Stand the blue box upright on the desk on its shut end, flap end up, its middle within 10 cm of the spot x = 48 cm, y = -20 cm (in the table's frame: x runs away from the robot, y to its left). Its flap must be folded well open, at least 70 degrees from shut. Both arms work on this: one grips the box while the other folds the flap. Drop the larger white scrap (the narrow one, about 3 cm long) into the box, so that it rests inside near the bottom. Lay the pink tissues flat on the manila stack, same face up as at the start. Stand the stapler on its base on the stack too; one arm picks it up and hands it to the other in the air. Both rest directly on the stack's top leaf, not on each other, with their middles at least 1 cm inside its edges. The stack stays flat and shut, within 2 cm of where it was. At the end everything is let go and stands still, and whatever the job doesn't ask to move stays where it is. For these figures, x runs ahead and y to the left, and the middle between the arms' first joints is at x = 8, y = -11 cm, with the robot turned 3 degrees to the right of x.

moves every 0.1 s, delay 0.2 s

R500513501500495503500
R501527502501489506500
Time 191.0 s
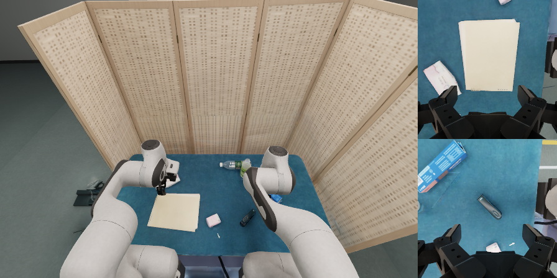C547 R564716351500600495496495400085e559627237 L441711362499600501492501400085e434627243

R502549504500481511493
R501568504499475515493
R500585504496470519487
R499595504494467521493
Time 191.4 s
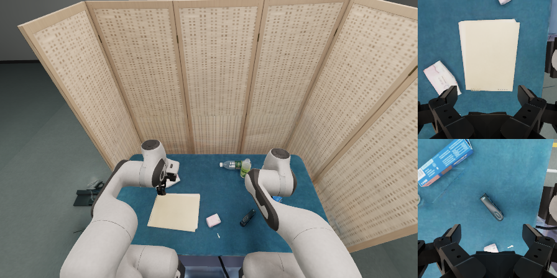C547 R565723353494600497512498401078e561625242 L441711362499600501492501400085e434627243

R500596506492466520489
R502595507491467518495
R503583508490471514492
R504572511490474511500
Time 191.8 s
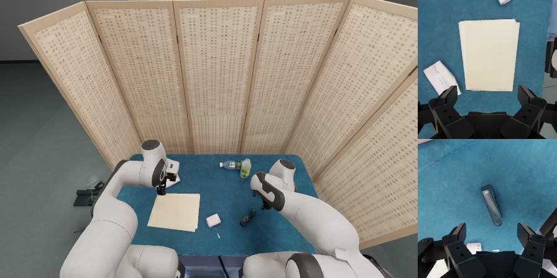C547 R565749352474596488545501411067e566621263 L441711362499600501492501400085e434627243

R505554513492480507495
R504541513494485505500
R502525509496491504500
R500513506498495503500
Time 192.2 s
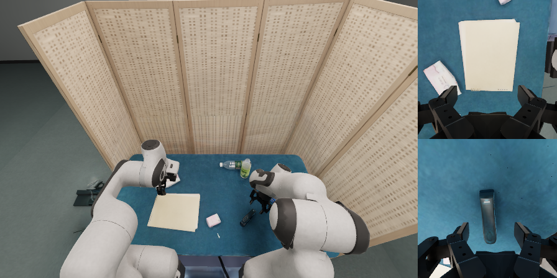C547 R566767354470592474564499423062e565621289 L441711362499600501492501400085e434627243

R498504503499498503500
R497500501
R497500500
R497500500
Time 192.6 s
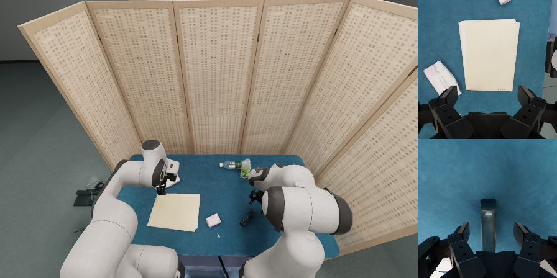C547 R567770355470591472567499426062e564623297 L441711362499600501492501400085e434627243

R498500500
hold
hold
R500502500
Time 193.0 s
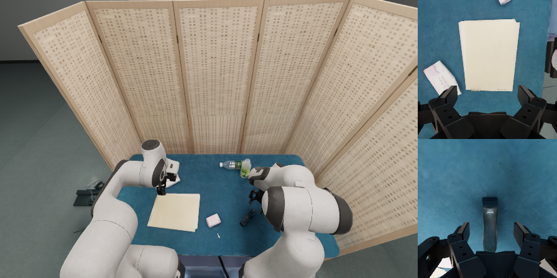C547 R566769355468591472567500426062e564623297 L441711362499600501492501400085e434627243

R500502500
R500502500
R501502500
hold
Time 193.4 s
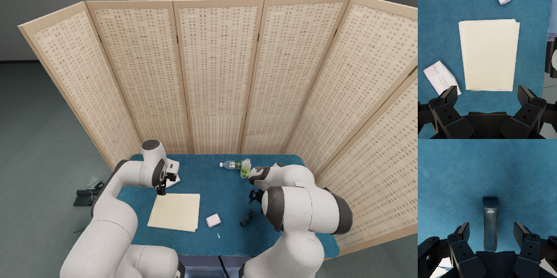C547 R566769355468590472567500426062e564623297 L441711362499600501492501400085e434627243

hold
hold
hold
hold
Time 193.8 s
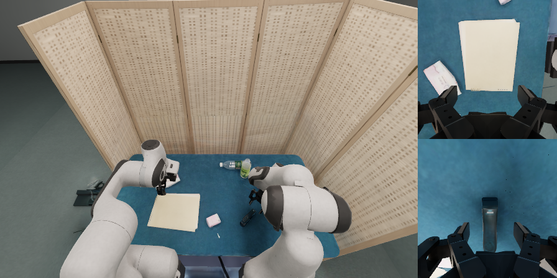C547 R566770355468590471567500426062e563623298 L441711362499600501492501400085e434627243

hold
R496508497
R493516495500502500500
R490525492
R489532489
R490533487
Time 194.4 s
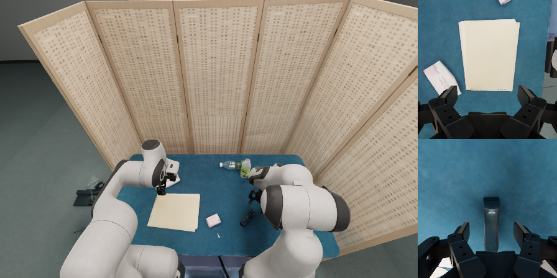C547 R565772355466590472566501425062e563624300 L441711362499600501492501400085e434627243

R490530487
R493522489
R494516491
R496509494
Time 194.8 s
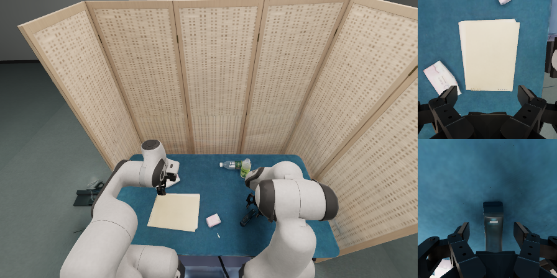C547 R562781353467590471566500424062e561627306 L441711362499600501492501400085e434627243

R497504495
R497502496
R497501496
R497501496502500499460
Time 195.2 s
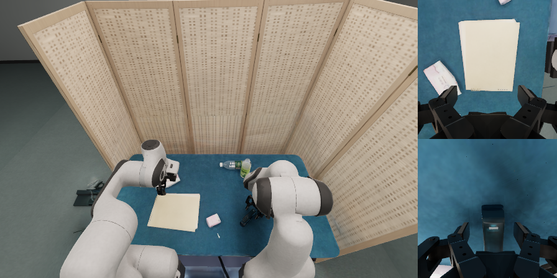C547 R562783352467590471566500425062e560628309 L441711362499600501492501400085e434627243

R497501496502500499460
R497501495501500499460
R498499495501500499460
R499498497500500500469
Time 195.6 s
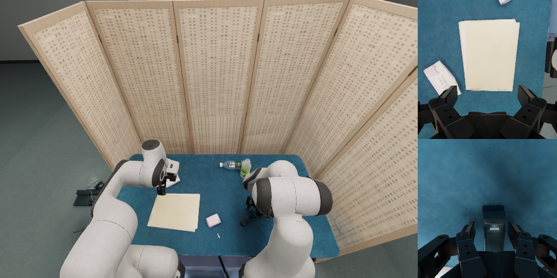C547 R561784352468590472566500425031e559628309 L441711362499600501492501400085e434627243

R500498497500500500472
R500498498500500500472
R500498498500500500472
R500498498
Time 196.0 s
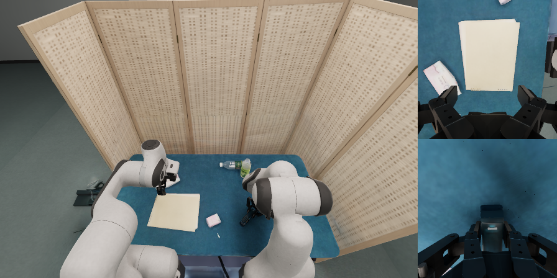C547 R561784352468591472566500425028e559628309 L441711362499600501492501400085e434627243

R500498499
R501498500
R501498501
R501486502
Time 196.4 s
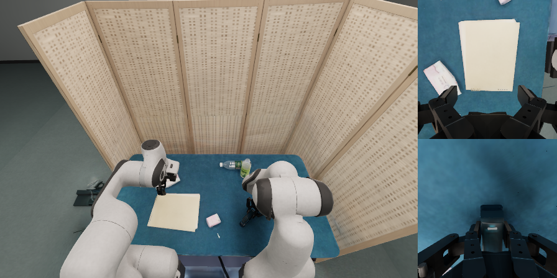C547 R561784351468591472566500425028e560627308 L441711362499600501492501400085e434627243

R500474502
R490458503500504500490
R480445504500508500490
R459444507500515501490
R441448508500520501490
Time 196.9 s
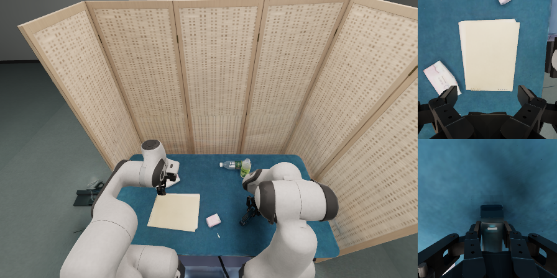C547 R559777352468591473564499423028e561625301 L441711362499600501492501400085e434627243

R425459509500523500490
R415468509499525501490
R413475511499527501490 L510505501500499498500
R415478512499528500490 L521509501500499496500
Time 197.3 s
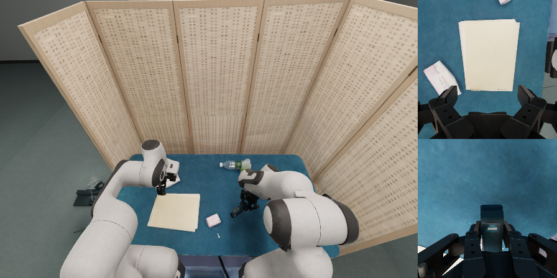C547 R541762356463591481546500411028e561620287 L441711362499600501492501400085e434627243

R421480513499527500490 L536516502499498493493
R426481513499525500490 L548524503499497491493
R436483512499522501490 L560532503498496489487
R444484512499519502490 L567538503498496487494
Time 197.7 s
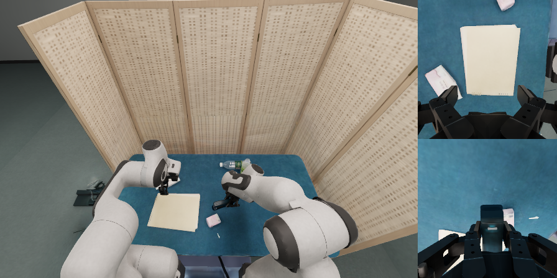C547 R517757360460591492520500402028e559620281 L448712362503600502493502400078e433626244

R456486512499515502490 L573542503498495486488
R465489512499512502490 L576545503497495485494
R475492510499507502490 L567552502497495488491
R482495508499504502490 L557558502497496491500
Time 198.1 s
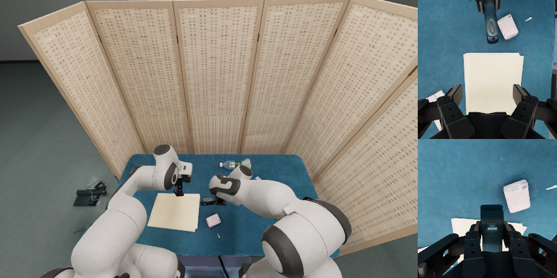C547 R506754361460592498505500400028e557619280 L466720363515599502496502400069e432624250

R486496507499503502490 L541560501498496494500
R488497507499502502490 L530560500498497496500
R488497506499502502490 L520552499498498498500
R489498505 L515545499
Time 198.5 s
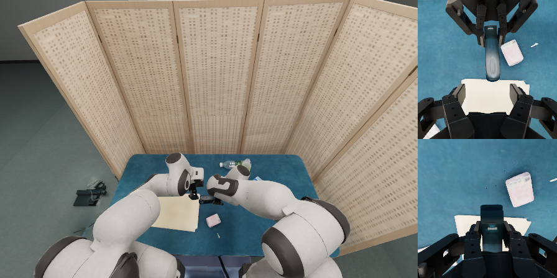C547 R503752362459591500501500400028e556619279 L483736364525597501500501400063e434620264

R492500504 L511534499
R496503503 L508526499
R499504502 L506518498
R502505502 L504511498
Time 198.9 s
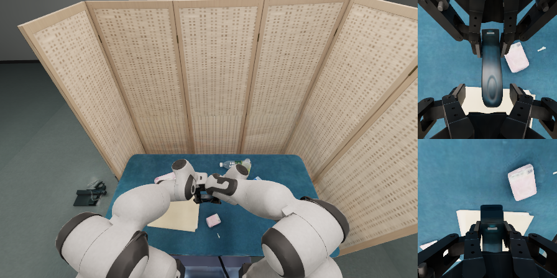C547 R501751363458591500500501400028e556619280 L486746364525597500501500400063e437619273

R502503501 L504507498
L504505498
L504505498500501499460
R499498499 L504506498500501499460
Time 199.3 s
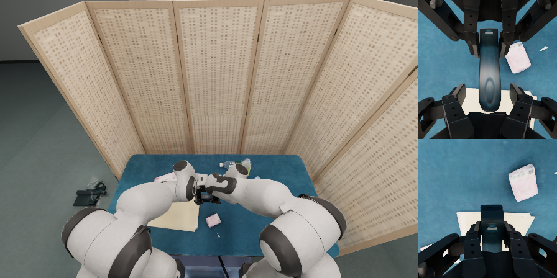C547 R501752364458591500499499400028e555620281 L486749364525597500501500400063e438619276

R499498499 L503506498500500499460
R500499498 L501505498500500500460
R500499498 L500504498500500500468
R500498498 L499503499500500500471
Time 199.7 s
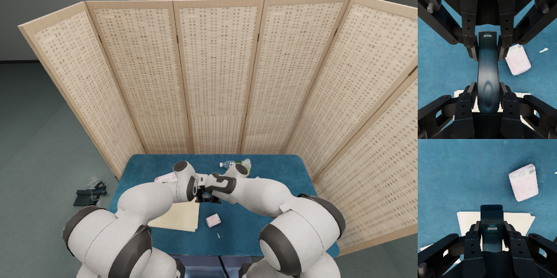C547 R501752364458591500499499400028e555620282 L488749364526597500500500400029e438619277

R500498498 L499502499500500500471
R500498498 L499502499500500500471
R500498498 L499502499
R500498498 L499502499
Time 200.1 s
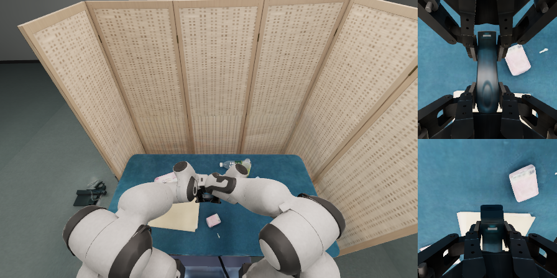C547 R501752364458591500500499400028e555620282 L488749364526596500500500400029e438619277

R500498498501499501534 L499502499
R500498498500499501534 L499502499
R500497498500500501534 L499502499
R501497499500500500526
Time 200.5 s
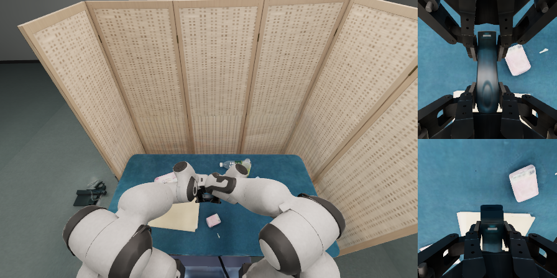C547 R501752364458591499501499400036e555620282 L487750364526596500501500400029e438619277

R502499501501501500513 L500498501
R503501500 L501495502
R514499500 L490495502
R525494500 L479495502
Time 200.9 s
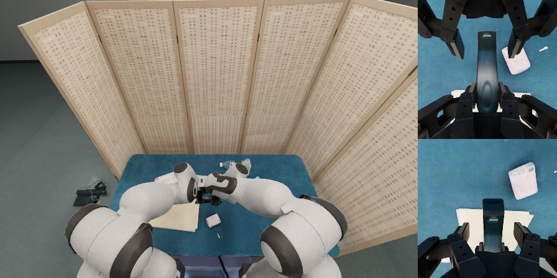C547 R500751364457590499501500400062e556620280 L487751363526597500500499400029e438619278

R537499492500496494500 L462499504
R545504483501491489500 L448503505
R529524470502485482508 L437513509
R509543460503481477508 L432521513
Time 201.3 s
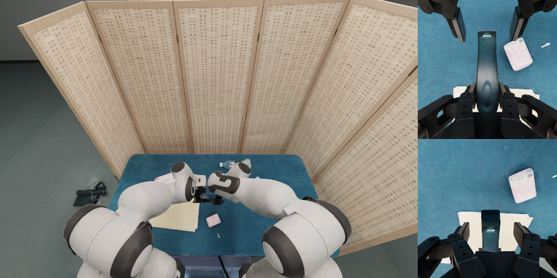C547 R506750364460592498504500400062e557619279 L481752365526596500500500400029e437619279

R491554457504480475512 L433530517
R482560459506480475505 L435537521
R481557467506483479507 L450546519
R483552475505485483500 L464550518
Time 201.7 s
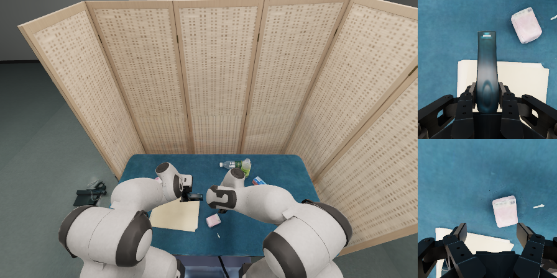C547 R508761352482598496525500403074e555620279 L461758369527596502500502400029e436619285

R487541484504489488500 L480549515
R490532490503493491500 L490545513
R492521495502496495500 L496535511
R493514499 L501526510
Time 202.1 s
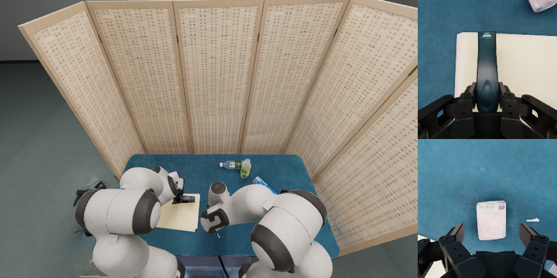C547 R505772345497600498537500407076e549621286 L452770371526596501501501400029e438621297

R493508502 L503514509
R493506503 L504506509
R493506503 L503501508500500499533
R493506503 L503499508501500499533
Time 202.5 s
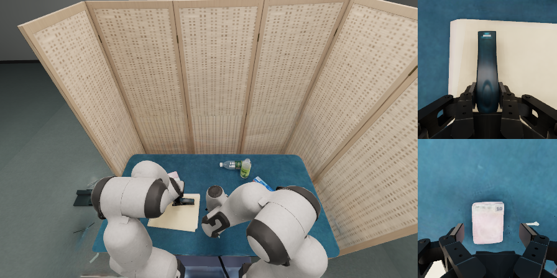C547 R505774343500600499540499408076e547622289 L451779372525597499500499400029e441625308

R494506502 L502499507500500499533
R495506502 L502499506500500499524
R496505501 L502500504500500499513
R498503501 L501501502
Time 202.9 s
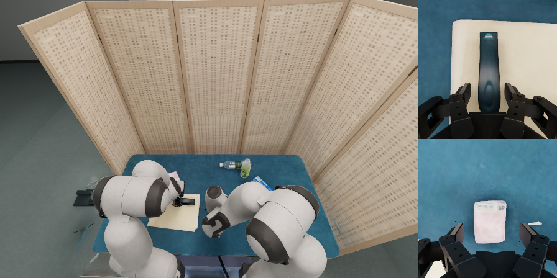C547 R503775344500600500540500408076e547622290 L451779373525597500500500400061e441625308

hold
L500502499
R501498500
R501498500
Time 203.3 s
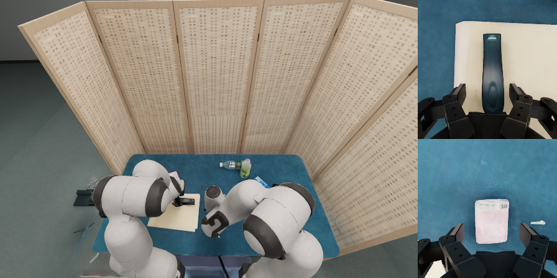C547 R503777344500600499539499408076e546623292 L451779374526597501500500400062e441625309

R501498500
R501498500
R501498500
R501498500
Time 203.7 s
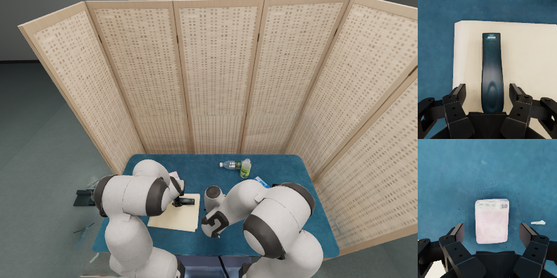C547 R502777344500600499539499408076e546623292 L451779374526597500500500400062e441625309

R501498500
R501498500
R501498500
R501498500
R501498500
R501498500
R501498499
R502499499
R502499498
R502500498
R502500498
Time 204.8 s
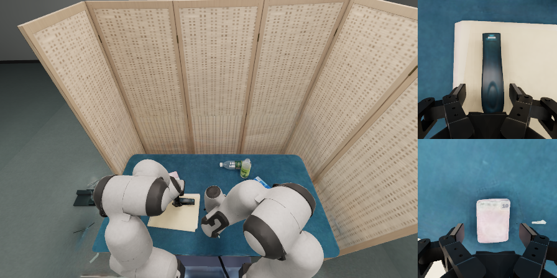C547 R502776344500600500539500408076e546623292 L451779374526597500500500400062e441625309

R502500498
R502500498
R501509497
R500517497
R499523498
R497528499
R496528500
R495526501
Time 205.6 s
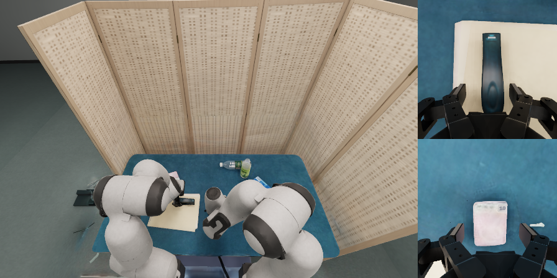C547 R504778343501600501540500408076e545623293 L451779374526597500500500400062e441625309

R495520502
R494515504
R493512505
R492510506
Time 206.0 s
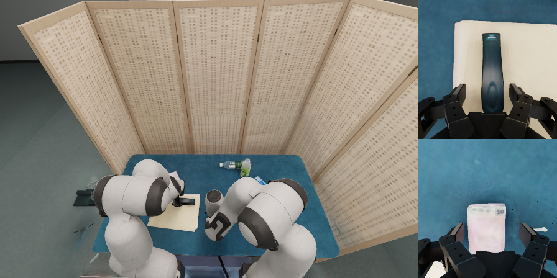C547 R504783342501600500540500408076e543625297 L451779374526597500500500400062e441625309

R492510506500500501460
R493510506500500501460
R494510505499500501460
R495508504499500501460
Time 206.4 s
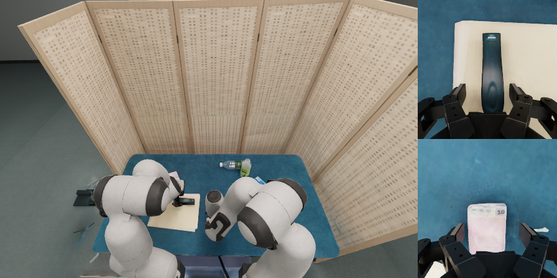C547 R504783343501600501540500408061e543626298 L451779374526597500500500400062e441625309

R497506502499500500460
R498504501499500500460
R499504500499500500460
R499504500499500500460
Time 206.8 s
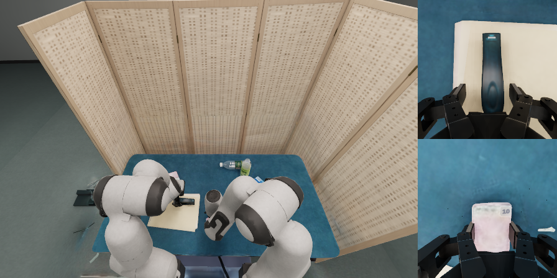C547 R503784344500600501540500408044e542626300 L451779374526597500500500400062e441625309

R500504500
R500504500
R500504500
R500504500
R499493500 L498487499
R499482500 L497473499
R492467500 L490453500500497501500
R487453499 L484437499500494502500
R469450500 L469428502500483503500
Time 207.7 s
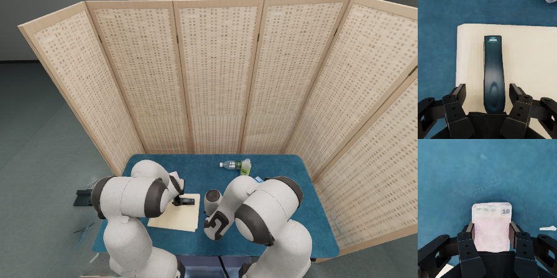C547 R502784344500600500539500408044e542626299 L451776375527596500500500400062e440624306

R454454500 L455425503500472504500
R439466499 L443433506499463506500
R428479498 L436442508498457507500
R425490497 L441454508497459507500
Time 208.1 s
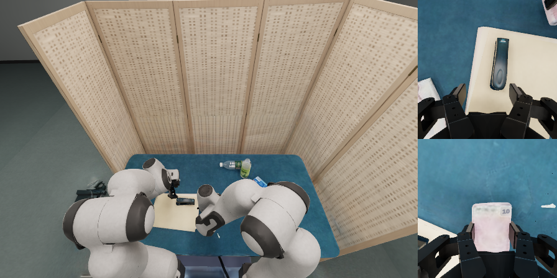C547 R489772346500600501540501408044e542624293 L442753379524597506522500403062e434620286

R425498499 L448464510496463507500
R438515501 L460473510495471506500
R450527502 L469480511495478505500
R470534502 L480489509496486505500
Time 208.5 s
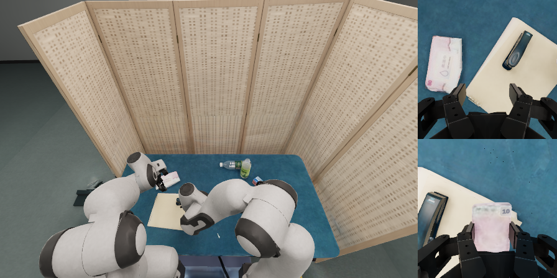C547 R467769346499600502540502408044e536627297 L426739381517598512558500419062e433619274

R484536502 L487496506497492504500
R493528503 L491500504497496504500
R497519503 L493502502497498504500
R498507503 L493502502498499504500
